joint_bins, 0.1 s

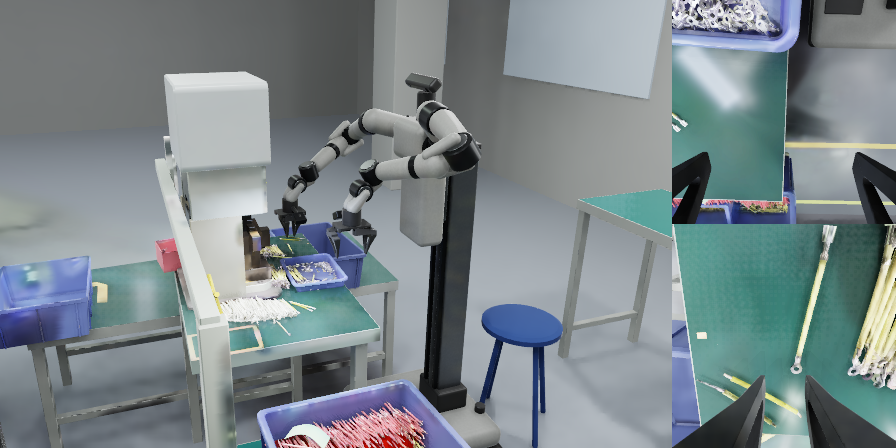R joints -14 73 -34 -129 -28 32 -73, 382 -259 44, 1 -2 -100, 99 12 1, 25. L joints -55 73 -73 -140 -7 58 -59, 310 191 139, 1 1 -100, -100 -3 -1, 89. Camera 881 1718 824, -30 -89 -34, -95 32 0

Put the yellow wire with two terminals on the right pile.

126 117 124 129 121 145 123 73 128 128 128 128 128 128 128 252
